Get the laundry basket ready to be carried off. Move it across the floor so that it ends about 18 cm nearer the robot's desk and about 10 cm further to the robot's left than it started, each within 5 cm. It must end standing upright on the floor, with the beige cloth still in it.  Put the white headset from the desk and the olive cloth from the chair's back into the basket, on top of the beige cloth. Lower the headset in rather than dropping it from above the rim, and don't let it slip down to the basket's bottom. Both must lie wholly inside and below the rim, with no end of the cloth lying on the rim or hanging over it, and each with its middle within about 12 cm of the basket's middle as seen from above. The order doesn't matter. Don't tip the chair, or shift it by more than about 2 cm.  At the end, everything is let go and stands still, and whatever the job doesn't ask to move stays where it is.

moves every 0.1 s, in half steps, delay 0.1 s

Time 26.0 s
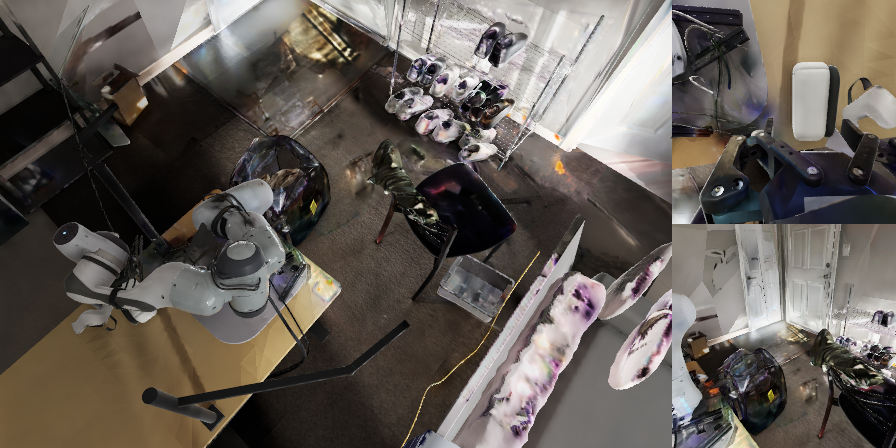C561 R328834377505600498422502438086e442754349

R480494498504494509500
R482494499504494509500
R485496498504494509500
R490496497503496506500
R497498498
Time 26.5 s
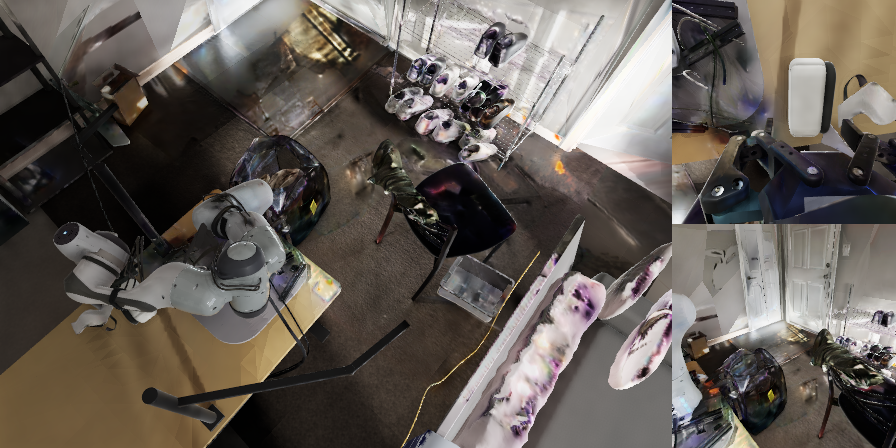C561 R326833377501600499423500436086e442754349

hold
hold
hold
hold
hold
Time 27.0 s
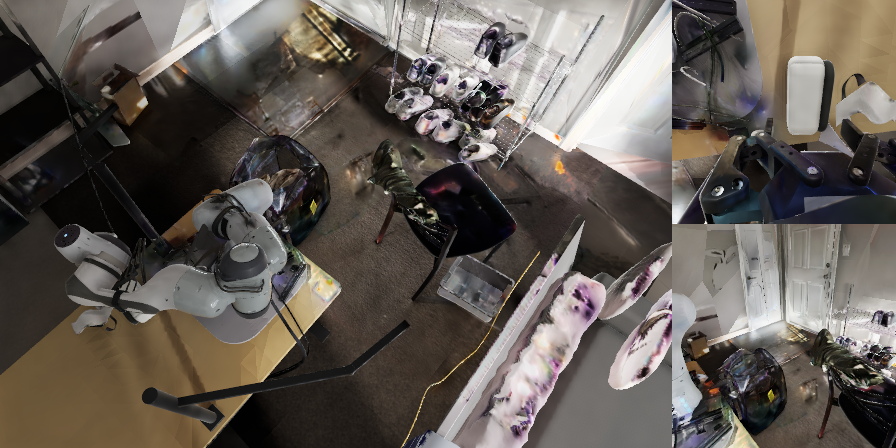C561 R326833377500600500423500436086e443755349

hold
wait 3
R496514495
R492528493
R486554489
R479574488
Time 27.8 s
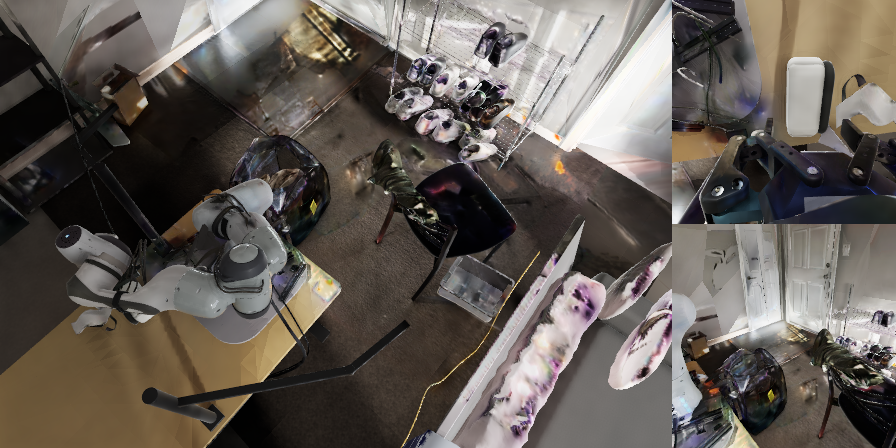C561 R326836376499600500423499436086e443756349

R477584488
R478584489499502497500
R480574491
R481564489
R484558488
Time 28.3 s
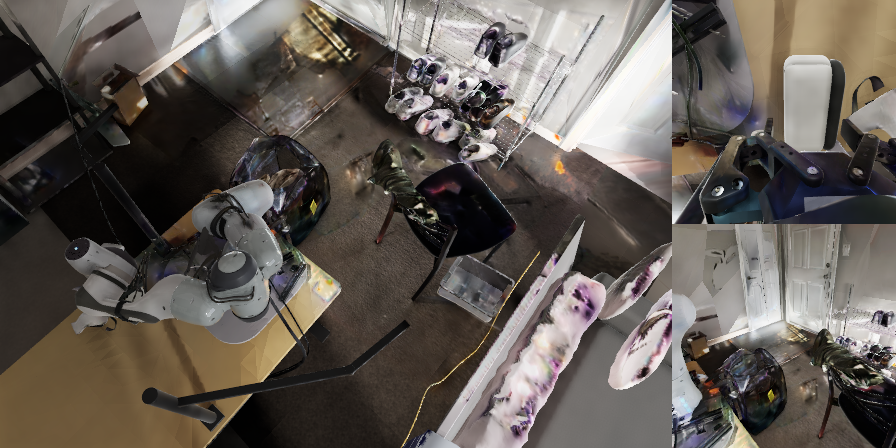C561 R324853375500600501422500437086e439760346

R487554487
R487554487
R487554487
R487548487
R487542487
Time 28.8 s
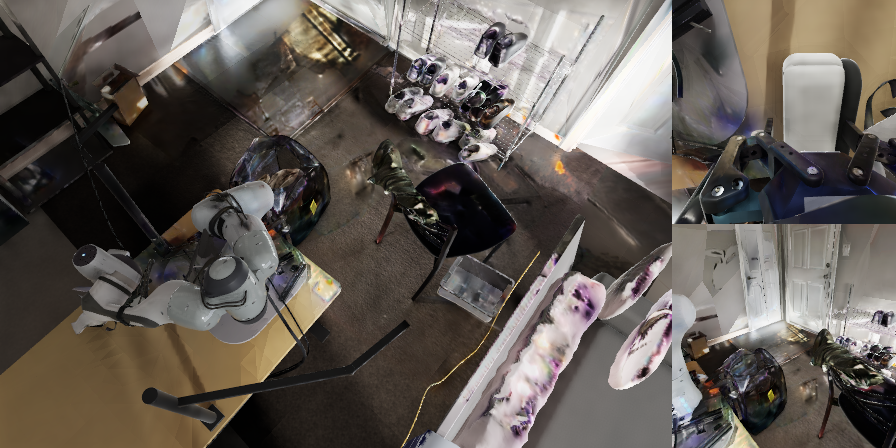C561 R324863375500600500422500437086e436762345

R487526487
R487514487
R485504486
R485500486
R488500488
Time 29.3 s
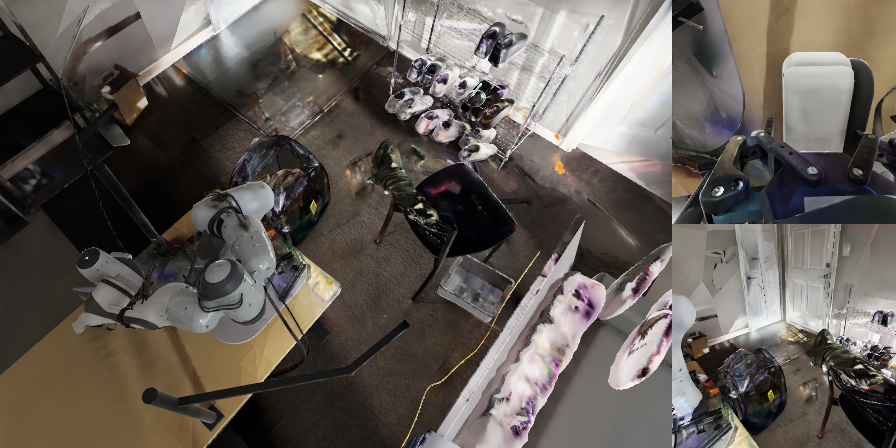C561 R323866375500600500422500437086e434763344

R492500493
R497502498
hold
hold
hold
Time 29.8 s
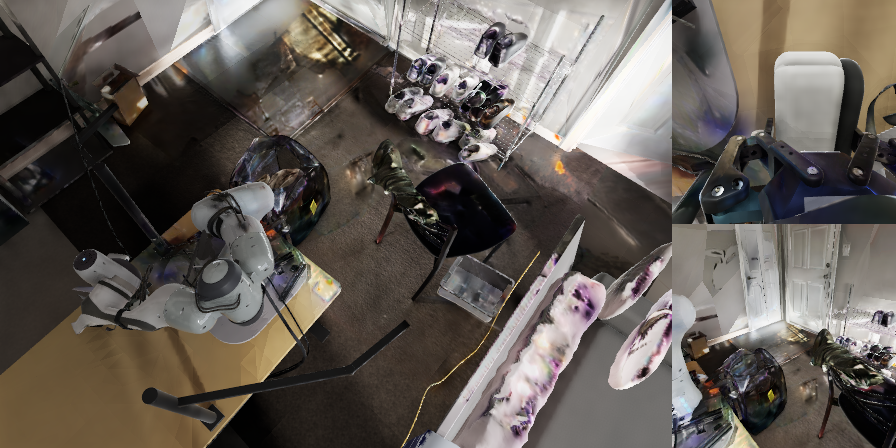C561 R322866374500600500423500436086e433763344

hold
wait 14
R503498499500500500460
R503498499500500500460
R503498499500500500460
R501498498500500500460
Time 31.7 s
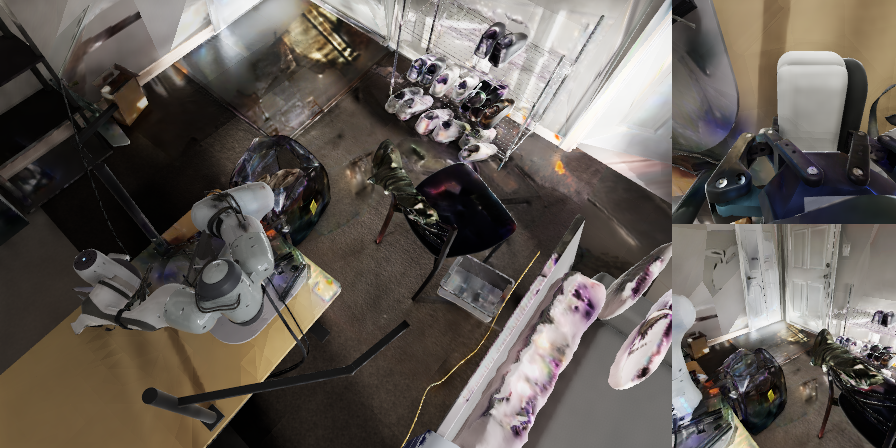C561 R322866374500600500423500437068e433763344

R501498498500500500460
R501498498500500500460
R501498498500500500460
hold
hold
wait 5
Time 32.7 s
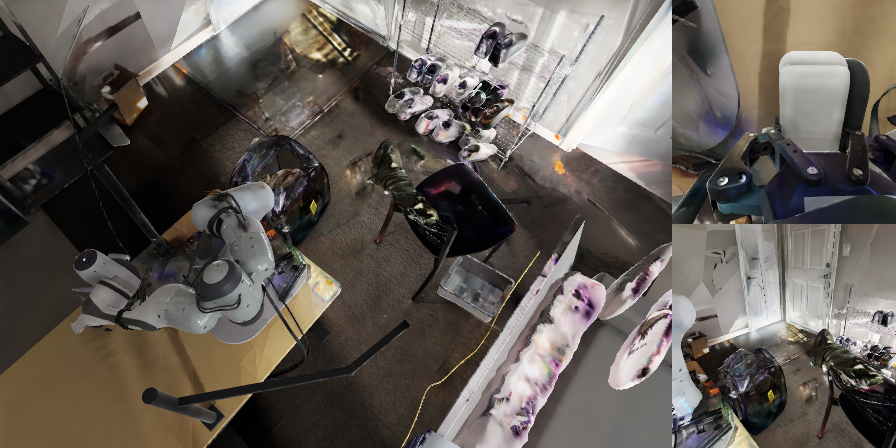C561 R322866374500600500423500436068e433763344

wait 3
R499480502
R499462502
R499422502
R499386502
R502348501
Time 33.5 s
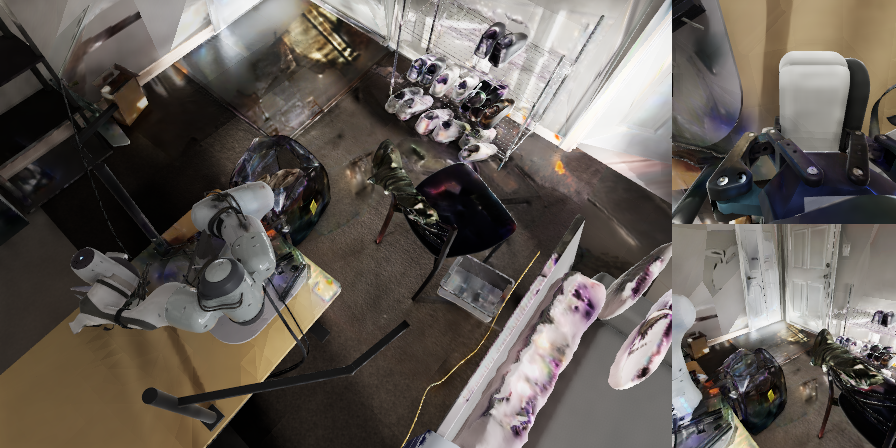C561 R322859374501600501423501436068e435761345

R503324499
R505312499
R505308499494504499490
R503308499494504499490
R497308501
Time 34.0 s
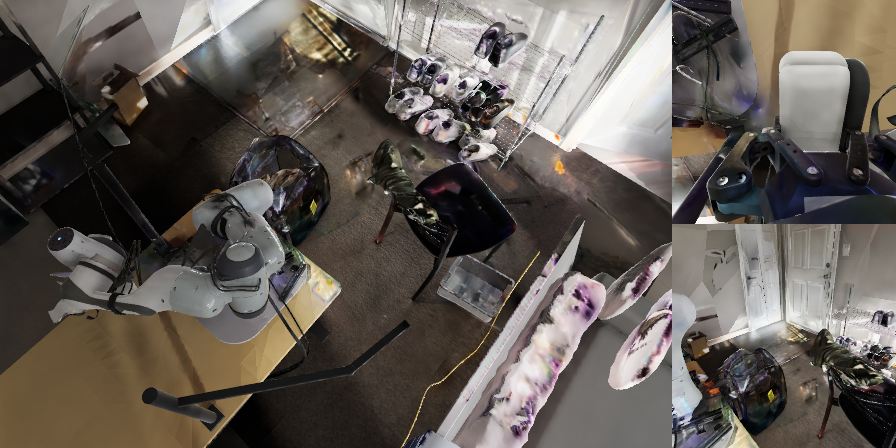C561 R324821375499600501423500436068e442751351

R492308502
R487308502
R485306502
R484302504
R480298507
